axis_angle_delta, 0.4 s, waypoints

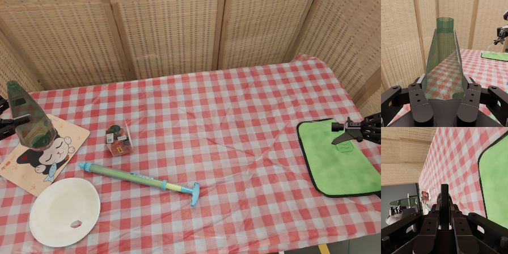R 480 -508 168, 35 83 -42, -18 -38 -91, 11. L 561 412 256, 47 -87 -17, -88 -47 -3, 54. Camera 144 9 777, 53 -5 -85, -9 -100 1

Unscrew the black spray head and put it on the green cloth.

right position: -1.3 -3.2 -3.4; rotation: -0.05 -0.39 -0.92 2.1; gripper: 0.0
left position: 0.5 5.0 -0.7; rotation: -0.88 -0.32 0.36 8.9; gripper: 1.4
